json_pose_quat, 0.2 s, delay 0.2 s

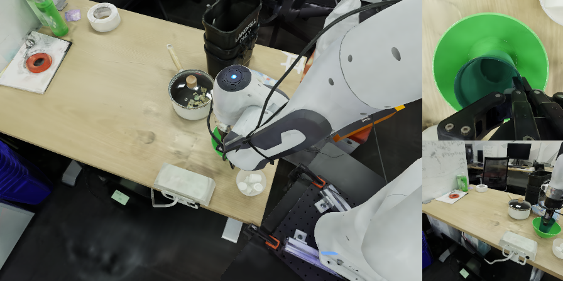R 416 5 102, 1 -7 -100, -21 98 -7, 4. Camera 212 314 865, 30 -33 -90, -75 -67 -1
{"arm": {"position": [0.416, 0.005, 0.102], "rotation": [0.000, 0.104, -0.994, 0.034], "gripper": 0.004}}

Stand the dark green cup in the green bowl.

{"arm": {"position": [0.415, 0.003, 0.084], "rotation": [-0.004, 0.106, -0.994, 0.041], "gripper": 0.000}}
